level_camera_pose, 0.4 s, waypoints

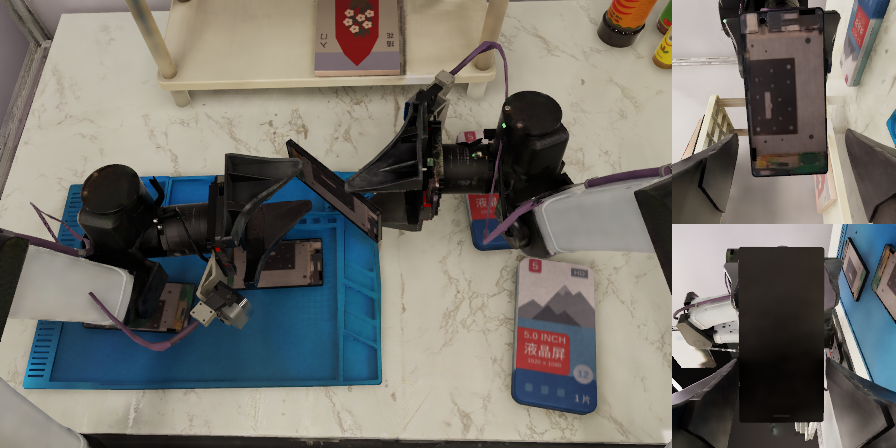R -4 544 308, -100 1 4, 1 100 -1, 69. L -76 548 317, 100 0 7, 0 100 -1, 85. Camera 701, -5 89 45, 100 5 0
R499636327400501504501600499069 L481637329600500507500600499085

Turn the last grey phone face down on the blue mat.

R499636327400501504501600499055 L485637331600500508500600499086
